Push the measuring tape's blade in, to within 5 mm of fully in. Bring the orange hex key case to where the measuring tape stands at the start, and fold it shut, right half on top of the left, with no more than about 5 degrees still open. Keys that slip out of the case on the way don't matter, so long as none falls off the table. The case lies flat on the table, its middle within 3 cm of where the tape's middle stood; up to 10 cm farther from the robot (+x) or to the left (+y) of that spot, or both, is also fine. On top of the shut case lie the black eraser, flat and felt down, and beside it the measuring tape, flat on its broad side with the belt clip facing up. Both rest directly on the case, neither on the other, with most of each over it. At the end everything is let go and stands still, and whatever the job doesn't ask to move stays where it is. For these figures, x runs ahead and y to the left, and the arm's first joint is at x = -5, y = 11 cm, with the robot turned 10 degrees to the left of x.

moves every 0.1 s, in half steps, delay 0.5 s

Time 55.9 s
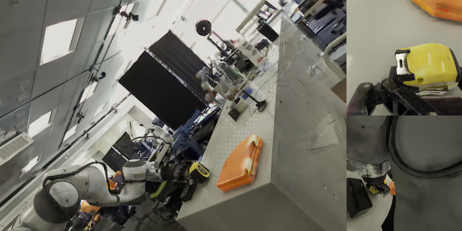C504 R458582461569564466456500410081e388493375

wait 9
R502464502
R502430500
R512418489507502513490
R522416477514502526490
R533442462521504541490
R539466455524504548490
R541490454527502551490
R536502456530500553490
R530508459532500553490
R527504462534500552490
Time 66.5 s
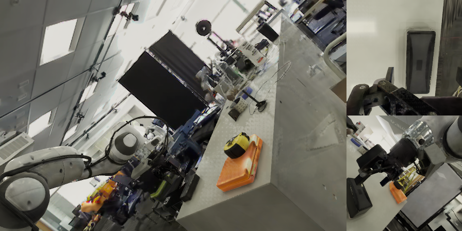C504 R434571468498600500420498560087e393480358

hold
hold
R499498496
R499498496
R499498496
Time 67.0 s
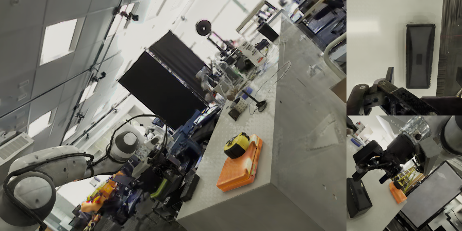C504 R435571471500600499421501561087e394481360

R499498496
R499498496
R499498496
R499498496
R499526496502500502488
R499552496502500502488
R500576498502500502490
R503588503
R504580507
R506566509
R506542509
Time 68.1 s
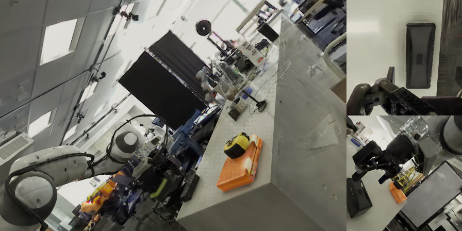C504 R435573470500600498421501561075e394482360

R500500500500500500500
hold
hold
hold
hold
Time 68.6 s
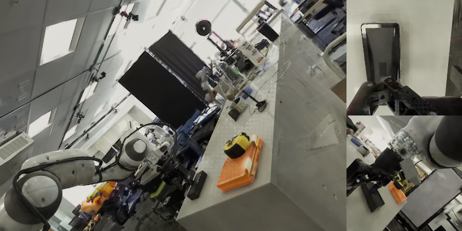C504 R434583469499600498421501561076e395483362

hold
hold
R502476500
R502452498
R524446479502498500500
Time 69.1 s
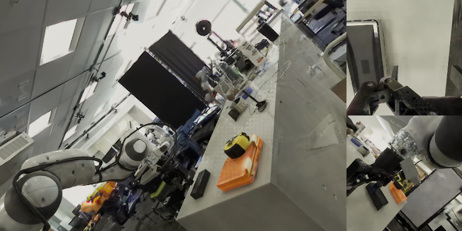C504 R434583469499600498421501561075e395483362

R541450463502496500500
R542466458
R545484454502492500500
R538498455502492502500
R532504456502492502500
R527504462502492502500
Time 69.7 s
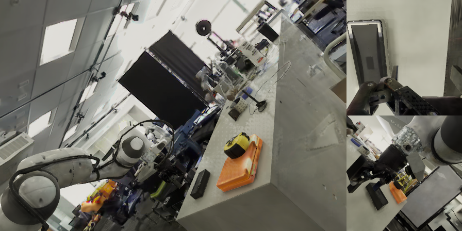C504 R436578469499600498421501562075e395482360

R522502471504492501500
R518500478506492501500
R515500483506494501500
R513500485506494501500
R514500487508494500500
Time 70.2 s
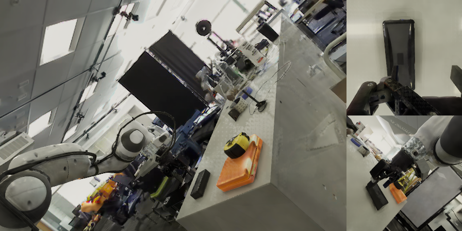C504 R444575461500600497421502561075e396480356

R514502487508494500500
R512502489508494500500
R507502492508496500500
R502500498506496501500
R500500500506496501500
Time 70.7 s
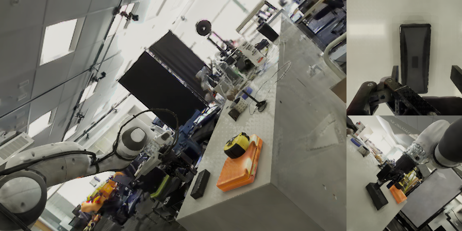C504 R448575457500600496419502559075e396479354

R498500502506496501500
R498502502506496501500
R498502502506496501500
hold
hold
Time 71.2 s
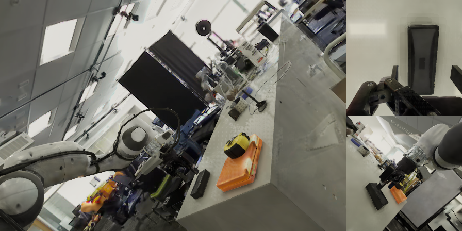C504 R449575455500600496419502559075e396478353

hold
hold
hold
hold
hold
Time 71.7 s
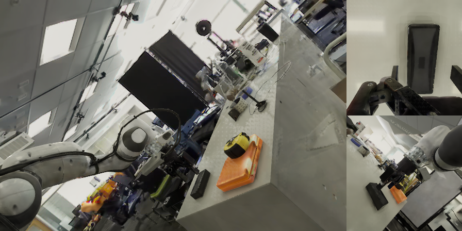C504 R450575455500600499418501557075e396478352

R501522504502500502500
R501544506
R501558506504498501500
R502564508
R504558507
R504548507
R506530507
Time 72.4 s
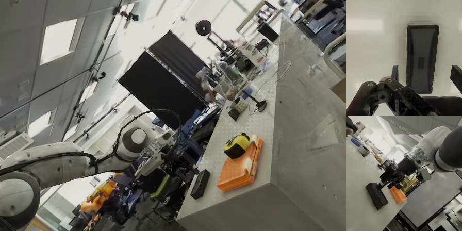C504 R449576456500600500418500557075e396477352

R506518507
R506510507
R506506507
R506506507500500500460
R506506507500500500460
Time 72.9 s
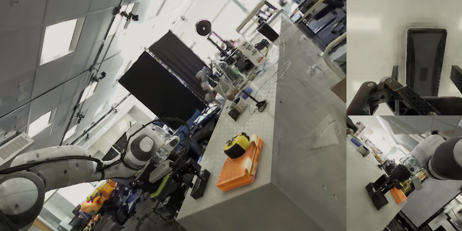C504 R449585456500600502417499556075e397478353

R503506505500500500460
R503504505500500500460
R503500505500500500460
R501500506500500500460
R501500504500500500460
